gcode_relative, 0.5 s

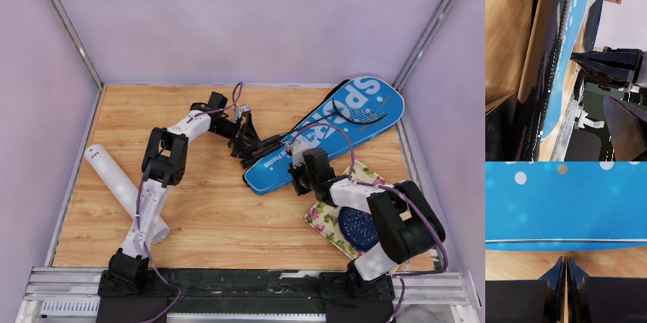R 319 -156 24, 59 34 -73, 49 -87 0, 0. L 426 -26 49, -21 -93 -31, -7 -30 95, 87. Camera -162 14 982, 50 0 -86, 1 -100 1

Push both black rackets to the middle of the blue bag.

T1 G91 G1 X-0.7 Y0.3 Z-0.3 A0.2 B0.2 C0.1 S0.0
T2 G91 G1 X8.7 Y4.5 Z4.6 A-1.4 B2.5 C2.9 S87.2
